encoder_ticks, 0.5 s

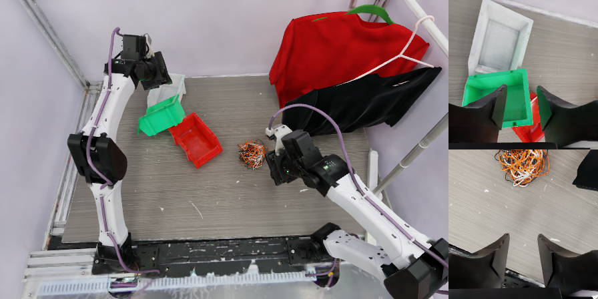R joints 29 59 49 -45 2 3, 219 -185 142, 53 26 -81, 44 -90 0, 44. L joints -10 127 129 -47 4 -22, 556 182 196, 67 -19 -71, 6 -95 31, 44. Camera -108 -10 902, 48 -1 -88, -5 -100 -1
2377,2716,2609,1539,2072,2083,44,1930,3495,3514,1510,2088,1797,44

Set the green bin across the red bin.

2344,2708,2625,1383,2051,2048,45,1907,3528,3567,1375,2076,1711,44
